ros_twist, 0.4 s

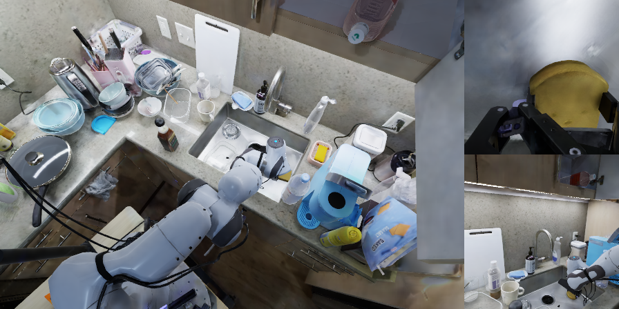R 765 -75 -146, 13 -19 -97, 95 30 7, 67. Camera 247 -162 971, 35 29 -89, 64 -77 1

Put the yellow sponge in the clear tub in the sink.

twist: {linear: {x: 0.001, y: -0.001, z: 0.000}, angular: {x: 0.00, y: 0.01, z: -0.01}}
gripper: {position: 0.027}
